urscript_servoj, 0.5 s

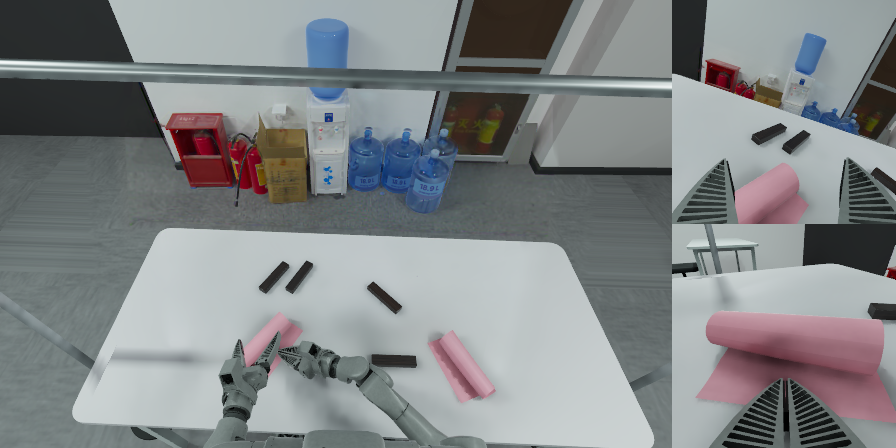R joints -71 -22 -43 -120 4 -41 24, 390 200 17, 35 79 -50, 91 -40 0, 2. L joints 141 -17 -9 -168 -17 31 -12, 361 246 201, 94 -3 -34, 8 -94 32, 119. Camera -81 17 1239, 66 0 -75, 2 -100 1
servoj([-1.2383, -0.3925, -0.7466, -2.0863, 0.0667, -0.7166, 0.4117]) # right
rq_move(252) # right
servoj([2.4657, -0.2995, -0.1522, -2.9400, -0.2950, 0.5388, -0.2123]) # left
rq_move(3) # left

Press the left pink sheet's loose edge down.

servoj([-1.3793, -0.4536, -0.7678, -2.2112, 0.0294, -0.6953, 0.3538]) # right
rq_move(249) # right
